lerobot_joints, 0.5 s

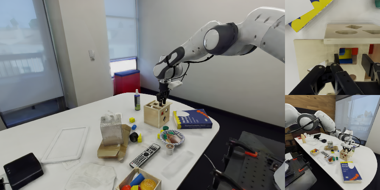R joints -29 65 4 -63 -2 131 -27, 697 -336 150, 5 0 -100, 0 100 0, 44. Camera 150 529 609, 61 -71 -36, -77 -64 -2
{"j1.pos": -28.6, "j2.pos": 65.0, "j3.pos": 3.7, "j4.pos": -63.1, "j5.pos": -2.4, "j6.pos": 130.8, "j7.pos": -26.7, "grip.pos": 50}

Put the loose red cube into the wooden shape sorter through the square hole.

{"j1.pos": -28.8, "j2.pos": 57.4, "j3.pos": 3.8, "j4.pos": -67.6, "j5.pos": -2.3, "j6.pos": 127.9, "j7.pos": -26.5, "grip.pos": 66}
